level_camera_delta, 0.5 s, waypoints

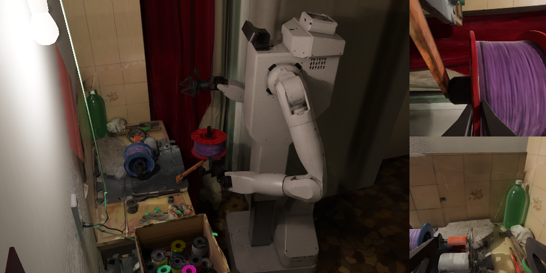R -125 949 1873, -99 5 -14, -14 1 99, 89. L 27 1256 1616, -44 3 90, 4 -100 5, 9. Camera 1370, 0 56 83, 100 0 0

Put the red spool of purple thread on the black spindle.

R500500500500500500499 L500502500497500498518
